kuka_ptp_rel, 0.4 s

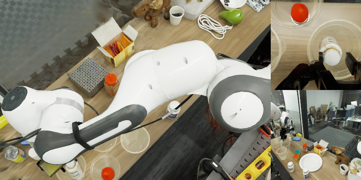R joints 9 73 47 -61 -34 107 47, 542 462 97, -32 6 -94, 1 100 6, 38. Camera 289 415 989, 29 -29 -91, -71 -71 0

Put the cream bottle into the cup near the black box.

PTP_REL {A1 0.16, A2 0.13, A3 -0.01, A4 0.54, A5 0.20, A6 -0.47, A7 0.14}
GRIP(38.4)
